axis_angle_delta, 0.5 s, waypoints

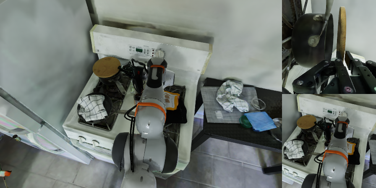R 800 253 161, 19 96 -18, 4 18 98, 11. Camera 179 -9 891, 53 11 -84, 21 -98 0

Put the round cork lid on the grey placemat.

position: -1.3 -0.6 2.7; rotation: -0.37 0.07 -0.93 0.7; gripper: 0.0
